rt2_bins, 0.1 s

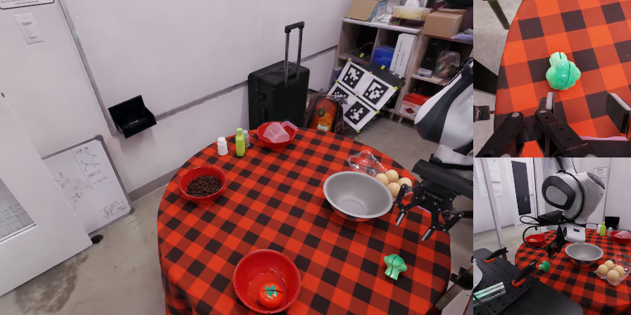R 344 -99 111, 3 50 -87, 100 -1 3, 53. Camera 292 495 709, 60 -51 -62, -68 -74 -5

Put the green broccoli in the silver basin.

0 128 130 127 127 128 130 91
